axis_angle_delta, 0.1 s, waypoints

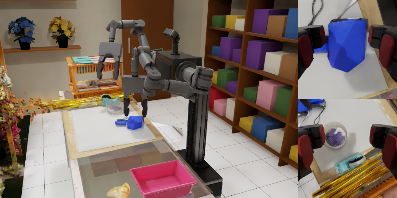R 520 -274 266, 25 44 -86, 86 -50 0, 106. L 396 57 75, -3 -10 -99, -89 46 -2, 106. Base. Head 0 50. Camera 908 1749 832, -32 -88 -34, -94 34 0

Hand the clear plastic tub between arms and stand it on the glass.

right position: 0.1 0.0 0.0; rotation: 0.52 -0.85 0.01 0.8
left position: 0.4 0.0 1.3; rotation: -0.45 0.15 0.88 4.4
base: 0.0 0.0 0.1
head: 0.0 -0.1
